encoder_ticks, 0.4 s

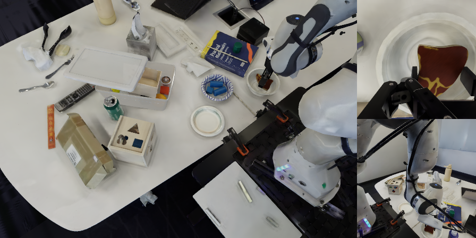R joints -50 37 3 -142 -38 177 -30, 324 -261 68, -2 2 -100, -34 94 2, 61. Camera 60 470 978, 35 -30 -89, -63 -78 1
1483,2471,2080,437,1620,4066,1704,61

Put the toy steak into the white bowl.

1528,2540,2035,478,1616,4123,1709,22
